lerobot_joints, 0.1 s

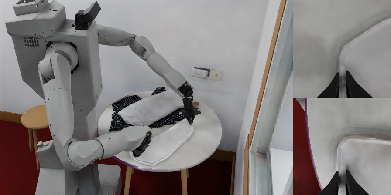R joints -32 -54 70 105 22 10 73, 360 -168 39, -27 21 -94, 57 82 2, 10. L joints 62 38 -92 -70 48 40 24, 675 150 43, 20 -28 -94, -84 -54 -1, 10. Camera 554 -1477 1336, -8 82 -56, 100 10 0
{"right_j1.pos": -32.3, "right_j2.pos": -53.9, "right_j3.pos": 70.0, "right_j4.pos": 105.1, "right_j5.pos": 21.6, "right_j6.pos": 10.0, "right_j7.pos": 72.7, "right_grip.pos": 11, "left_j1.pos": 61.6, "left_j2.pos": 37.6, "left_j3.pos": -92.2, "left_j4.pos": -69.5, "left_j5.pos": 48.1, "left_j6.pos": 39.8, "left_j7.pos": 24.1, "left_grip.pos": 11}

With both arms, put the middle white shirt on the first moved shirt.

{"right_j1.pos": -33.5, "right_j2.pos": -55.1, "right_j3.pos": 68.9, "right_j4.pos": 108.3, "right_j5.pos": 19.8, "right_j6.pos": 8.4, "right_j7.pos": 75.7, "right_grip.pos": 0, "left_j1.pos": 63.0, "left_j2.pos": 39.6, "left_j3.pos": -91.2, "left_j4.pos": -74.1, "left_j5.pos": 49.1, "left_j6.pos": 43.2, "left_j7.pos": 23.8, "left_grip.pos": 0}
